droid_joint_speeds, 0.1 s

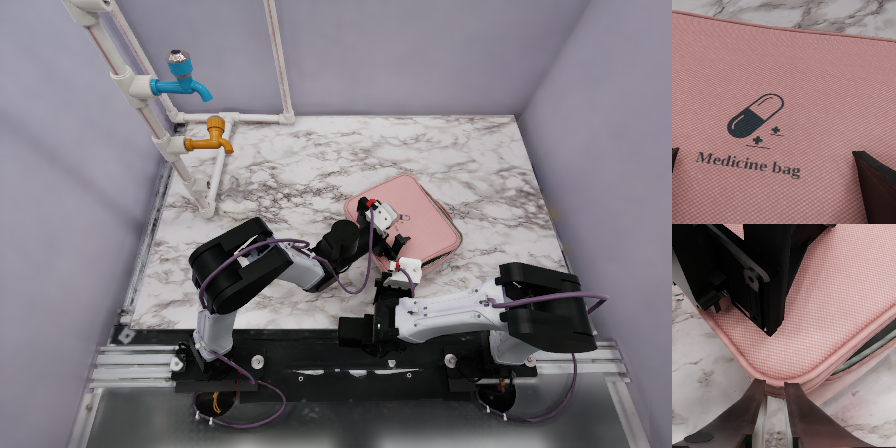R joints 83 96 47 -52 75 102, 176 -89 94, 95 -16 -27, -17 -99 -1, 11. L joints -55 112 45 64 -1 0, 298 -105 112, 58 -81 -7, -81 -59 0, 89. Camera -110 44 852, 49 -1 -87, -1 -100 0

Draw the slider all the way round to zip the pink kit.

[0.00, 0.00, 0.00, 0.00, 0.00, 0.00, 0.91, -0.02, 0.00, 0.00, 0.02, -0.07, -0.02, 0.00]
